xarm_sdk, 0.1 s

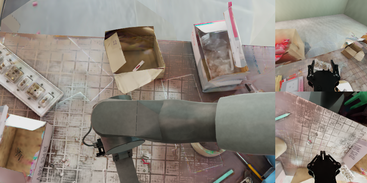R 303 40 46, 1 6 -100, -34 94 5, 3. L 471 333 212, 80 -23 -56, -26 -96 2, 70. Camera 149 -22 949, 31 3 -95, 9 -100 0
right.set_servo_cartesian([302.8, 39.8, 46.0, 177.3, 1.9, -160.2])
right.set_gripper_position(42)
left.set_servo_cartesian([471.3, 332.6, 212.5, 177.5, -56.1, -13.3])
left.set_gripper_position(850)

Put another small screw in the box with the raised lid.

right.set_servo_cartesian([296.8, 72.4, 55.8, 174.8, 2.6, -163.4])
right.set_gripper_position(0)
